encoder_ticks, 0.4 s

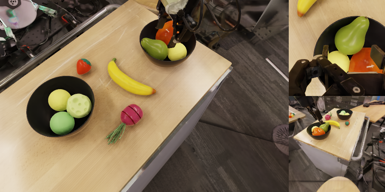R joints 11 37 11 -73 -20 95 -39, 650 162 103, -13 -29 -95, -90 44 -1, 72. Camera 879 -195 553, -30 35 -89, 76 65 0
2175,2470,2175,1221,1825,3127,1603,72

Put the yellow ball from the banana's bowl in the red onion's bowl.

2159,2474,2149,1262,1956,3135,1902,71
